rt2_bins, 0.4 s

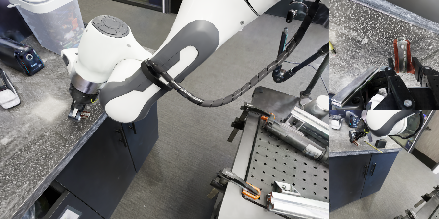R 823 194 46, 46 22 -86, -44 90 -1, 29. Camera 400 382 535, 30 -54 -79, -87 -49 0

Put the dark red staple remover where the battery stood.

0 128 160 129 128 128 123 254
